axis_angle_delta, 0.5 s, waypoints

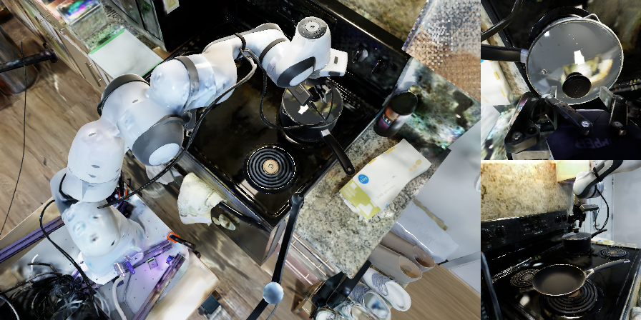R 750 -182 219, 27 -6 -96, 25 97 1, 79. Camera 73 -473 1190, 31 28 -91, 68 -73 0

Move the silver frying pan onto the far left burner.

position: -4.4 4.0 5.4; rotation: 0.97 0.22 0.09 5.1; gripper: 7.4
